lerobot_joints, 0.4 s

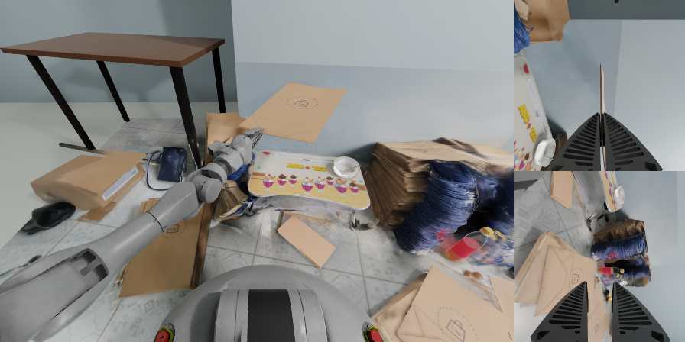R joints -147 -1 16 -123 -44 4 -31, 43 -476 390, 76 -44 -49, 33 -39 86, 43. L joints 25 32 45 -86 -131 -4 -6, 741 12 564, 87 -50 1, 0 2 100, 4. Base. Camera 45 26 975, 75 0 -66, 0 -100 0
{"right_j1.pos": -147.4, "right_j2.pos": -1.5, "right_j3.pos": 16.5, "right_j4.pos": -123.2, "right_j5.pos": -44.4, "right_j6.pos": 3.7, "right_j7.pos": -31.0, "right_grip.pos": 36, "left_j1.pos": 25.0, "left_j2.pos": 31.7, "left_j3.pos": 45.2, "left_j4.pos": -85.8, "left_j5.pos": -131.4, "left_j6.pos": -4.5, "left_j7.pos": -6.3, "left_grip.pos": 3, "forward.pos": 0.0, "left.pos": 0.0, "turn_left.pos": 0.0}

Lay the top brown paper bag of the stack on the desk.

{"right_j1.pos": -147.4, "right_j2.pos": -1.5, "right_j3.pos": 16.5, "right_j4.pos": -123.2, "right_j5.pos": -44.4, "right_j6.pos": 3.7, "right_j7.pos": -31.0, "right_grip.pos": 36, "left_j1.pos": 26.7, "left_j2.pos": 14.0, "left_j3.pos": 56.2, "left_j4.pos": -65.0, "left_j5.pos": -128.1, "left_j6.pos": -21.1, "left_j7.pos": -10.3, "left_grip.pos": 0, "forward.pos": 0.0, "left.pos": 0.1, "turn_left.pos": 0.1}
